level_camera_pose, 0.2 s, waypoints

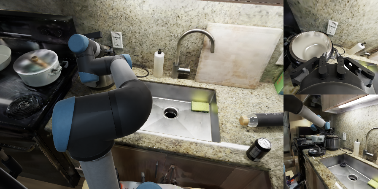R -197 590 868, 20 67 71, 97 -23 -7, 35. Camera 849, 0 72 69, 100 1 0
R451647467520567571597477493035

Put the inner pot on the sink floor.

R449649475531565569595475481035
